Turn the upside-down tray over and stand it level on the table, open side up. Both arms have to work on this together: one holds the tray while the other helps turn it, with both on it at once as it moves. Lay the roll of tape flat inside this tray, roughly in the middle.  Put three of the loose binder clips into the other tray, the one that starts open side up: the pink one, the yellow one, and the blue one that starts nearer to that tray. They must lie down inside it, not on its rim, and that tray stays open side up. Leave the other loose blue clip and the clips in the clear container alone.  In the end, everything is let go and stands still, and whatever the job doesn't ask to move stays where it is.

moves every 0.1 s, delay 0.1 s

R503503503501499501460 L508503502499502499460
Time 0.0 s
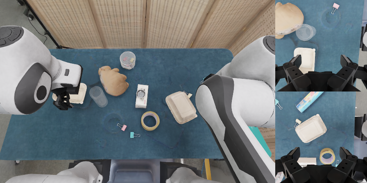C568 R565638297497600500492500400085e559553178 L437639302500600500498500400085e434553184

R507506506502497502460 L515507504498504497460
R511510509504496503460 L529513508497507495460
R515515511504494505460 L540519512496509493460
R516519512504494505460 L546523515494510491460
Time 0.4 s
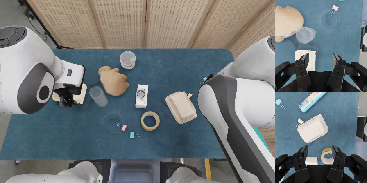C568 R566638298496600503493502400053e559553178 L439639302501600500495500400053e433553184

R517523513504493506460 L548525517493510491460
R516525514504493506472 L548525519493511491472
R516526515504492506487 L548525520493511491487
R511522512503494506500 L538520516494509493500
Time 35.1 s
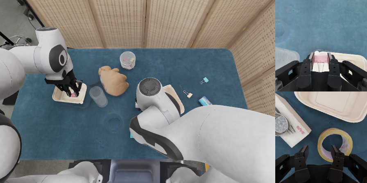C568 R512690298502600500571499429049e556546229 L417680317499591459400499501028e432550248

R497508494 L478528512499507503490
R497507494 L480525511499506503490
R498507494 L480522510499505503490
R498507494 L481520510499505503490
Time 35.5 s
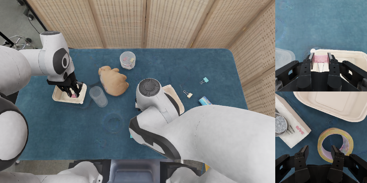C568 R512691298502600500570499429049e555546230 L415686318497591458400499505028e432552253

R498506494 L481516509499504503490
R498507494 L482515508500504503490
R498508494 L483515507500503503490
R498509494 L484516507500503503490
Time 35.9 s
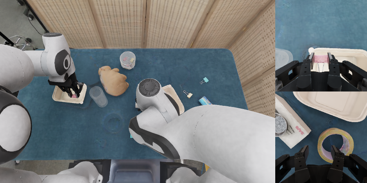C568 R512691298502600500570499429049e554546230 L415688319496591458400499507028e431553255

R499508495 L484516506499503502490
R499506496 L484515505499503502490
R499505497 L484512505499503502490
R499503497 L485510506499502503490
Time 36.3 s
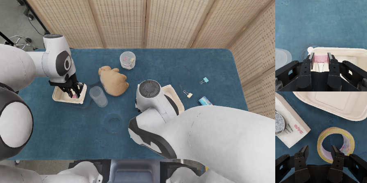C568 R511693298501600500571499429049e553547230 L414690319496591458400499507028e431554256

R499503497 L485509506500502503490
R500502497 L485508507500502503490
R500502498 L485508507500502503490
L487508505
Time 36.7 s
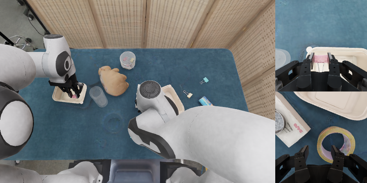C568 R511693297500600500571500430049e552547231 L413691319495591459400498508028e431554257

L491507504
L496504503
hold
hold
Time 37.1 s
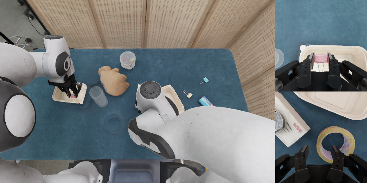C568 R511694297500600500571500430049e552547231 L410693321493591458400497509028e430555259

L501497499
L502497498
L502497498
L502497498
L502498498
L502498498
L502498498
L502497498
L502498498
L501498498
L501498497
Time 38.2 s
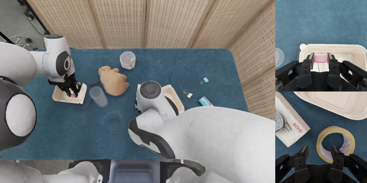C568 R511694297500600500571500430049e552547231 L410693321493591458401496509028e431556260

L501499497
L500500497
hold
hold
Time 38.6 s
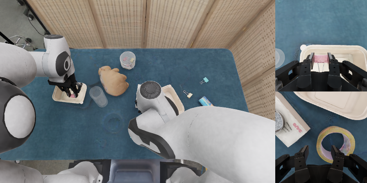C568 R511694297500600500571500430049e552547231 L410693321493591458401496510028e431555259

hold
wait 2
R498506502 L498507504500501500490
R496512504 L496514507
R496518504 L496522507
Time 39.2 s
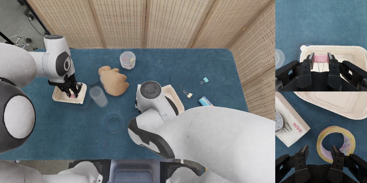C568 R511694297499600500571500430049e551547231 L410693320493591458401497510028e431555259

R497522504 L496529508
R498521504 L496533507
R498519503 L496533507
R498514502 L496529507
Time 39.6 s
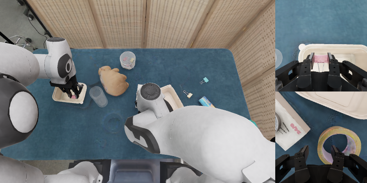C568 R511699297499600500571500429049e544549233 L410697320493591458401497510028e430557262

R498510502 L496524507
R498506502 L496518508
R498503502 L496514509
R498501502 L496511509500500500514
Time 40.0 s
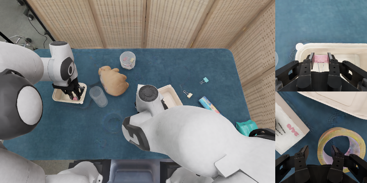C568 R510703298501600500571500430049e539550235 L411702320493590458401497510028e430559265

R498500502 L496510509500500500512
R498499501 L496509509500500500512
R499499501 L496509509500500500507
L496509508
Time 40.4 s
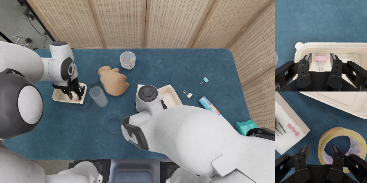C568 R510703298501600500571500430049e539550235 L410703321493590458401497510041e430559266

L497508506
L498505503
hold
hold
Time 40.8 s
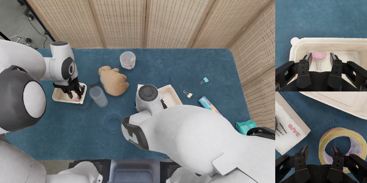C568 R510703298500600500571500430049e539550236 L409705322492590458401496510041e430561268

L501497499
L501496499
R499500499500500500460 L501496499
R500500500500500500460 L500496498
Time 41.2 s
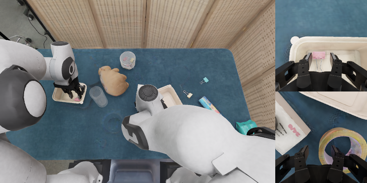C568 R510703298500600500571500430049e539550236 L409706323493590458401496510041e430562269

R500500500500500500460 L500496498
R500500500500500500468 L500497498
R500500500500500500483 L500497498
R500500499500500500487 L501497498
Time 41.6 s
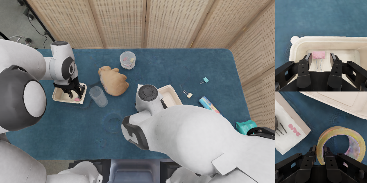C568 R510703298500600500571500430014e539550236 L409705323492590458401496510041e430561268

R500500499500500500487 L501498497
R500500499500500500487 L501499496
L501500496
L501500497
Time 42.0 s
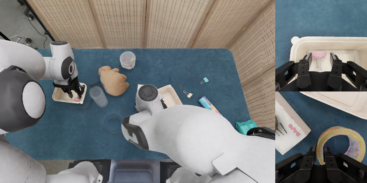C568 R510703298500600500571500430014e539550236 L409705323492591458401497510041e430561268

hold
hold
L500493500
L500486500
L500472498
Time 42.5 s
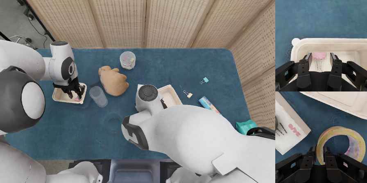C568 R510703298500600500571500430014e539550236 L409704322493591458401497510041e430560267

L501460497500499500500
L501461496
R500496499 L503457494502496501500
R500492499 L505456491503493502500
